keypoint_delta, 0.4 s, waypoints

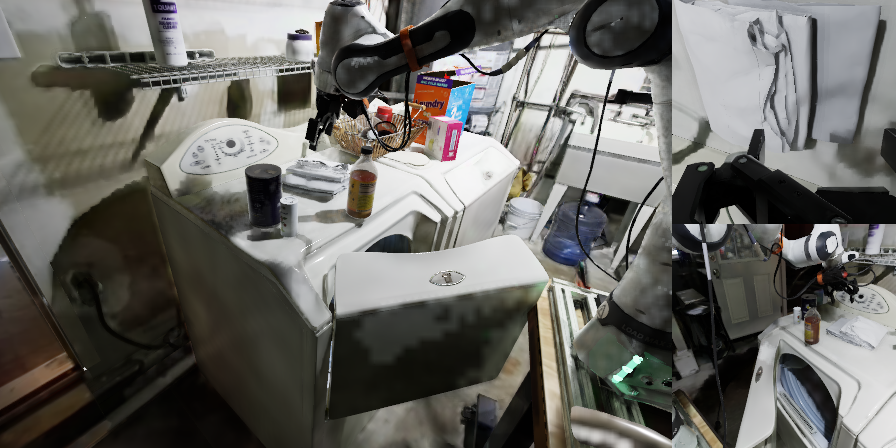R -28 283 885, -14 94 33, -43 24 -87, 81. Camera 435, 3 53 85, 100 -5 0

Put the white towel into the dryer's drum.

R496507518499496504506501512
